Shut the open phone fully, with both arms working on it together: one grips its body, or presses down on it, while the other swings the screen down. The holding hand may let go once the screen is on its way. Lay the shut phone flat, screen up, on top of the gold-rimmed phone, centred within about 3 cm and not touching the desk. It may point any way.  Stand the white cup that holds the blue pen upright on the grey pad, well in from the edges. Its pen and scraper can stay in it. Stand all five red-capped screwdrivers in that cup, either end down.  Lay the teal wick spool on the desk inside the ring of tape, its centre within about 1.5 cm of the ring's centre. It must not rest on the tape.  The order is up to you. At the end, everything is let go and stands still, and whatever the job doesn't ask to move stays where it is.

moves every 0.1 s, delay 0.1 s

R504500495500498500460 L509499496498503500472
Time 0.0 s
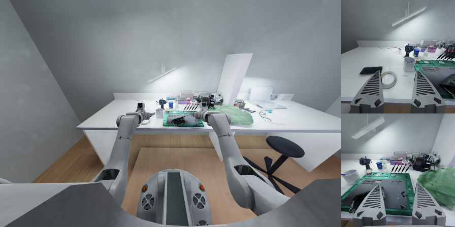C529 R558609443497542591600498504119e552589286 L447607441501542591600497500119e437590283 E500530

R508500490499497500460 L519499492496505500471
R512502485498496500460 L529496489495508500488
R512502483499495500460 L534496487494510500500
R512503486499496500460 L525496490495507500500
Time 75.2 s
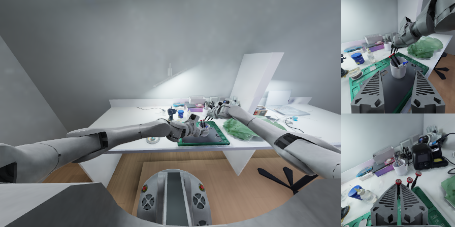C531 R590623449509557582591529471007e597577296 L555618390558550564574500433117e423559314 E500530

R498478502499500492494
R498473502499500493494
R494466495499497495494
R490463487498494497494
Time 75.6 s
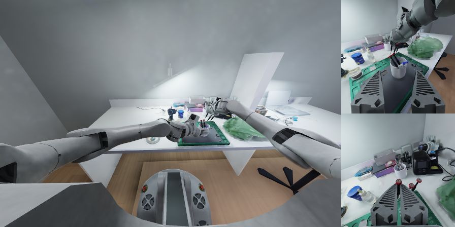C531 R589615449513557581594519471007e597574299 L555618390558550564574500433117e423559314 E500530

R490460478497492497494
R488459472495490496494
R487458470495489495494
R487456470496488495494e514480502
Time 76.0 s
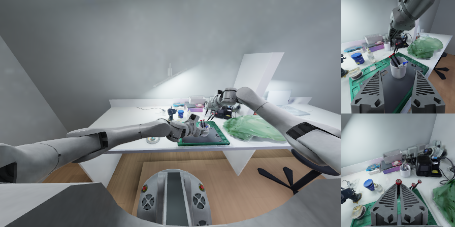C531 R583600439505562578597515482007e604567298 L555618390558550564574500433117e423559314 E500530

R486458469496488494494e513478503
R484462467495488494494
R486472468496489495494
R487484470497490495494
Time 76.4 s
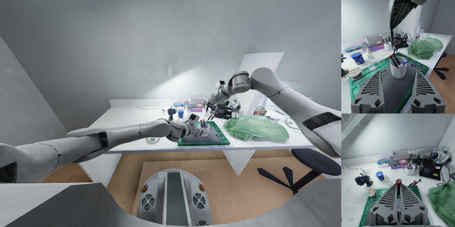C531 R575585425495568573600508499007e610559299 L555618390558550564574500433117e423559314 E500530

R491493476498493496494e518481491
R493506481498493497494e519484487
R495515483498493497494
R496517487498494497494
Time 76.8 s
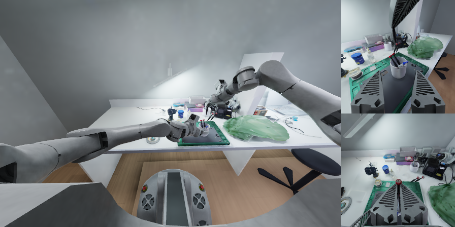C531 R570585415490571570599504511007e615554295 L555618390558550564574500433117e423559314 E500530

R497526488498495497494
R498533488498495497494e510501484
R497535486498496498494e510501483
R503528491
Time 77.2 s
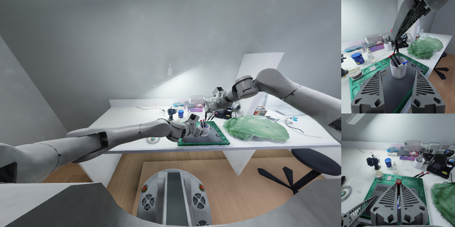C531 R568597409486574566598500520007e619555290 L555618390558550564574500433117e423559314 E500530

R503529493
R502526494
R501521495
R501513497
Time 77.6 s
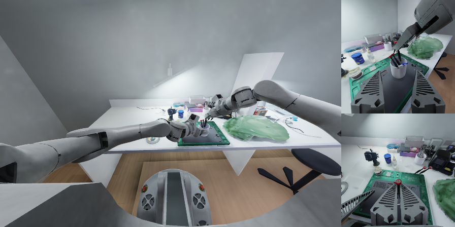C531 R568606407487574566598500520007e621557285 L555618390558550564574500433117e423559315 E500530

R501511497
R501511498
R502511498e498509496
R501510498e497510496
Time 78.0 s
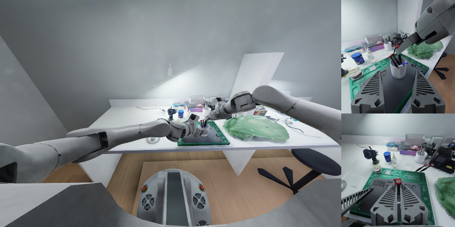C531 R569610406487573567598500520007e621558283 L555618390558550564574500433117e423559315 E500530

R499512496
R500509497
R500506499
R501506500
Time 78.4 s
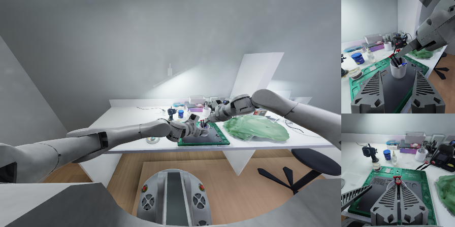C531 R569615404487574566598500520007e621561282 L555618390558550564574500433117e423559315 E500530

R501503500
hold
hold
hold
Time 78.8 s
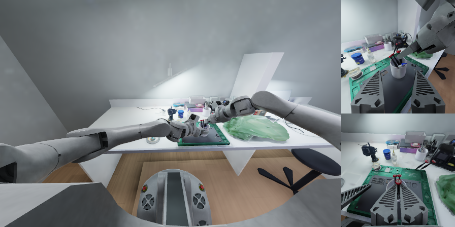C531 R569615404487574566598500520007e621561281 L555618390558550564574500433117e423559315 E500530

hold
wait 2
R500500501500499500518
R500500501500499500518
R501500500500500499515
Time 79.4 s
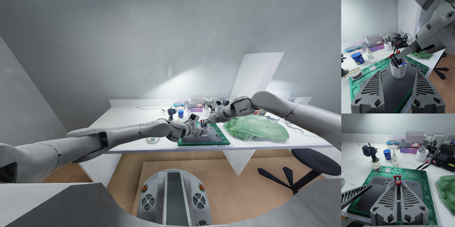C531 R568615405486574566598500520015e621561281 L555618390558550564574500433117e423559315 E500530

hold
hold
hold
hold
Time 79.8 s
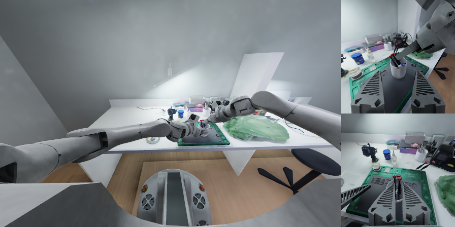C531 R569615405487574566598500520023e621561281 L555618390558550564574500433117e423559315 E500530

R501494494
R502487488
R505478486
R505474486
R510475498501503501500e502496499
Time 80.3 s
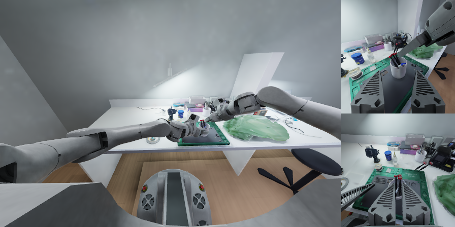C531 R569609400486574566598500521023e623558279 L555618390558550564574500433117e423559315 E500530

R514476509502505503500e498502502
R515497516501507505500
R519505525503509506500
R513505520503507504500
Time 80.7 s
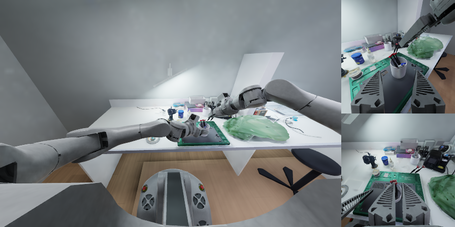C531 R575601405488571570599504513023e623558280 L555618390558550564574500433117e423559315 E500530

R511510518502507505500
R516515524503509506500
R517519525504509506500e488522501
R515520524504509507500e487523500
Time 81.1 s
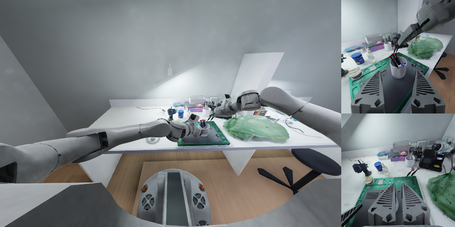C531 R582605415492567574599510501023e620562280 L555618390558550564574500433117e423559315 E500530

R513524523503509507500
R515523524503509507500
R514522524504509507500
R516522524505509507500
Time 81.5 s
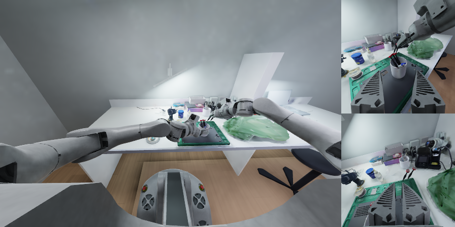C531 R588613425496562578598519489023e615570281 L555618390558550564574500433117e423559314 E500530

R515522524504508507500
R513520525503507505500
R509513525503505503500
R506507523503503503500
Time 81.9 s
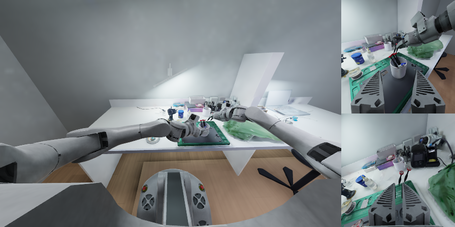C531 R595622435500558581594527480023e609576283 L555618390558550564574500433117e423559314 E500530

R505505519502503503500
R503502511
R501500510
R502501511
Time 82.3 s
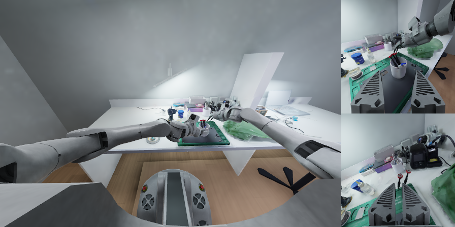C531 R596624441501557582593530478023e605577288 L555618390558550564574500433117e423559314 E500530

R501500511
R500500509
R500500508
R500501507
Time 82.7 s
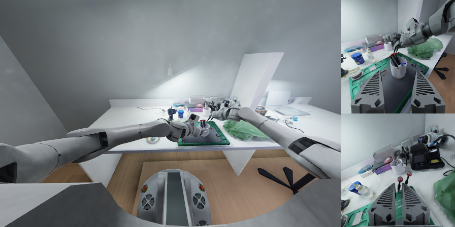C531 R597625445502556583593530478023e603576291 L555618390558550564574500433118e423559314 E500530

R500501507
R500501507
R500500504
hold
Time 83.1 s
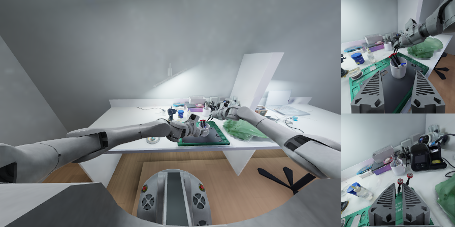C531 R598625447502556583593530478023e601576293 L555618390558550564574500433118e423559314 E500530

hold
hold
R499500500500499500478
R499500500500499500478
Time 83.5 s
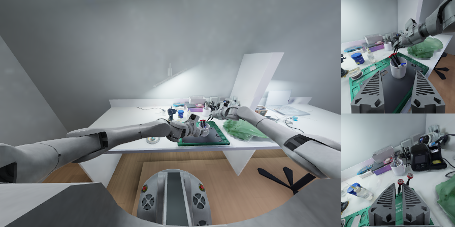C531 R597625447501556583593530478015e601576293 L555618390558550564574500433118e423559314 E500530

R501500500500500500494
R501500500500500500494
R501500500500500500494
R500495500499500497494
R499490501498500494494
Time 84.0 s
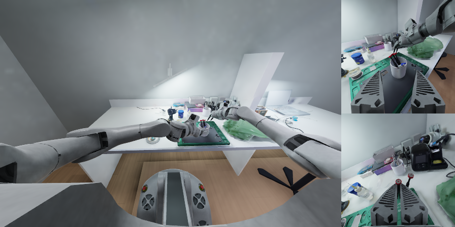C531 R597625447501556583593530478007e601575294 L555618390558550564574500433118e423559314 E500530

R498486502497500492494
R498483503497500492494
R497476503498500493494
R498470502498500494494
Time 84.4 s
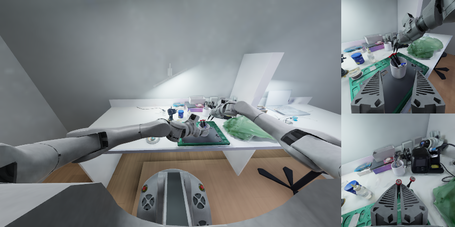C531 R596620447507560580596519477007e600573297 L555618390558550564574500433118e423559314 E500530

R492466494498498497494
R484464486497495499494
R482462477495493498494
R478460472494491497494
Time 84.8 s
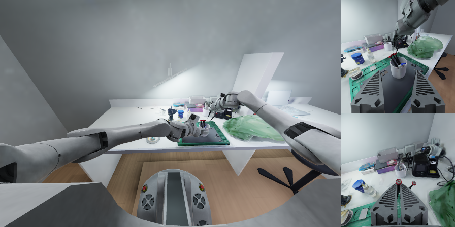C531 R592608443506563577597513481007e602568299 L555618390558550564574500433118e423559314 E500530

R477458471495490497494
R477457471495490497494
R476459469494490496494e506478509
R475458469495489496494
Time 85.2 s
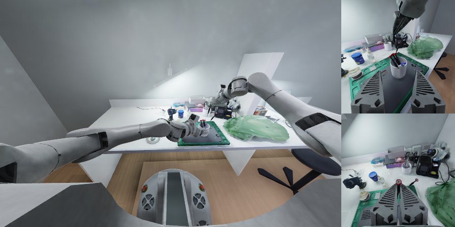C531 R581591428498571570600507496007e607559301 L555618390558550564574500433118e423559314 E500530

R477469472496490496494
R480482474496492497494
R483487477497494498494
R490496483498495498494
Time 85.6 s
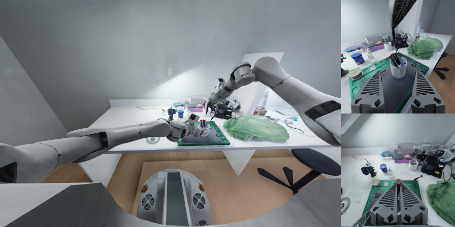C531 R571585417492576565600504508007e610552303 L555618390558550564574500433118e423559314 E500530

R489511483498494497494
R486518484497494498494e510493491
R489526485497495499494e512494488
R497519492500496499494
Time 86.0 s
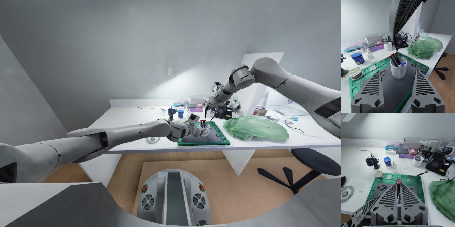C531 R567591410490579560599501516007e614549299 L555618390558550564574500433118e423559314 E500530

R495529489498496499494
R496535488498498500494
R499533490e509505485
R501528492e509502486
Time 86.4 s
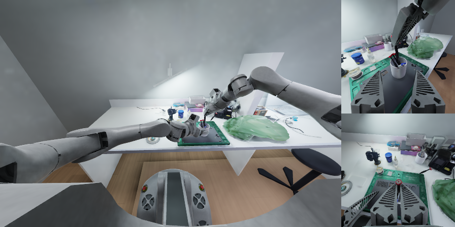C531 R565602407488580559598500520007e617551295 L555618390558550564574500433118e423559314 E500530

R502518495
R500512497
R499512496
R499511497
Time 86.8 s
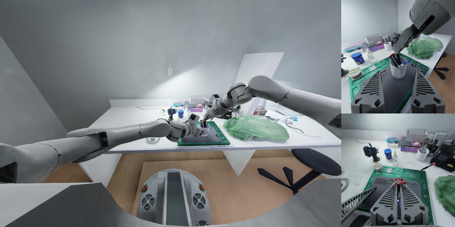C531 R566608405488580559598500520007e619552291 L555618390558550564574500433118e423559314 E500530

R500512496
R500510497
R499509497
R499508498
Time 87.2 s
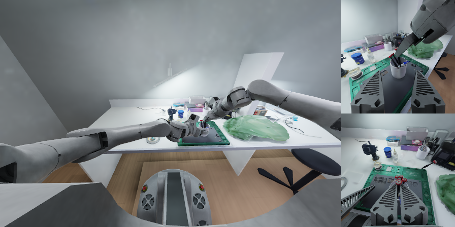C531 R566612404488580559598500520007e620553289 L555618390558550564574500433118e423559314 E500530

R499508497
R499508498
R499506498
R499503499
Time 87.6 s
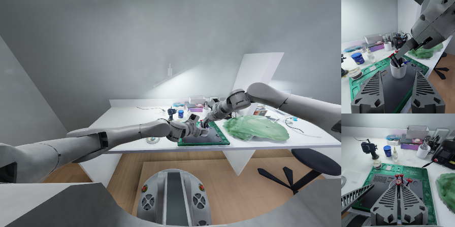C531 R566615403488580559598500520007e620554288 L555618390558550564574500433118e423559314 E500530

hold
hold
hold
R499501500500500500518
R499500500500500500518
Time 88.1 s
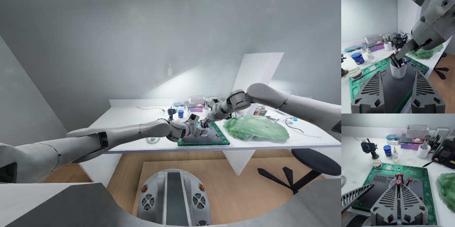C531 R566615403488580559598500520010e620554288 L555618390558550564574500433118e423559314 E500530

R499500500500500500515
hold
hold
hold
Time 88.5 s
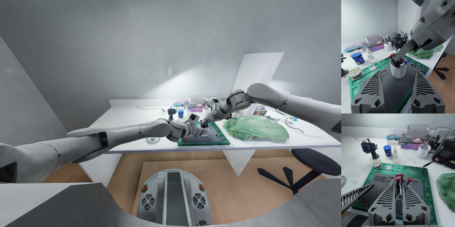C531 R566615403488580559598500520023e620554288 L555618390558550564574500433118e423559314 E500530

hold
R501492494
R502485489
R504474489
R505468490
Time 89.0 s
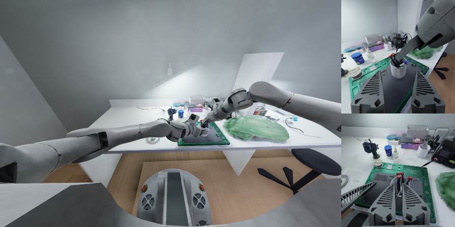C531 R566612400488580559598500520023e622552287 L555618390558550564574500433118e423559315 E500530

R510473499501502501500
R515481508503505502500
R520495516504508504500
R522506521504510506500
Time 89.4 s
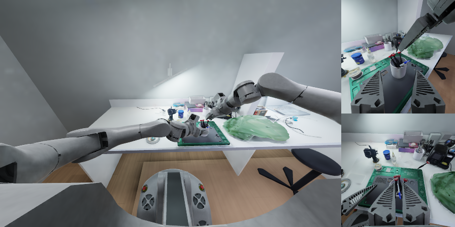C531 R570603401489578561599502515023e624549285 L555618390558550564574500433118e423559315 E500530

R525512524505511506500
R524512525505511507500
R521511521504509506500
R522511521504509505500e496516496
